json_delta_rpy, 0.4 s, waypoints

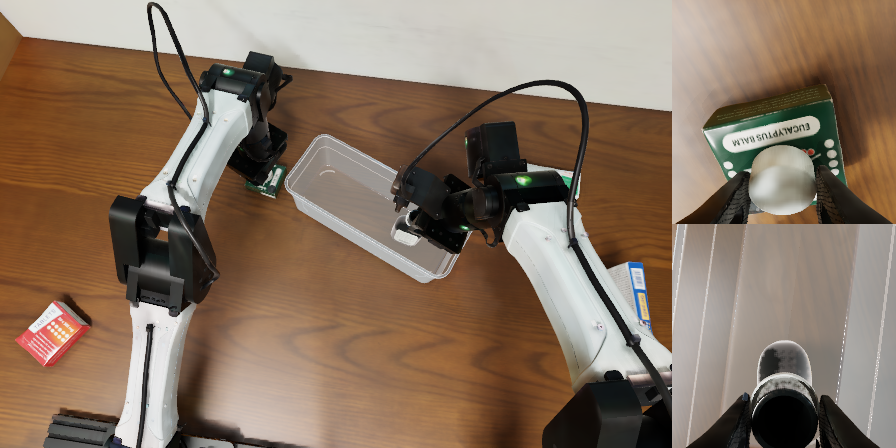R 409 -91 118, 14 41 -90, 95 -32 1, 28. L 495 192 45, -1 -1 -100, 90 -45 -1, 29. Camera 156 13 777, 33 4 -94, 13 -99 1

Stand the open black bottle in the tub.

{"right": {"position": {"x": -5.5, "y": -0.4, "z": -23.9}, "rotation": {"roll": -0.9, "pitch": 2.1, "yaw": 0.0}, "grip": 0.24}, "left": {"position": {"x": -2.2, "y": 1.2, "z": -3.7}, "rotation": {"roll": 0.5, "pitch": 0.5, "yaw": 0.0}, "grip": 0.47}}
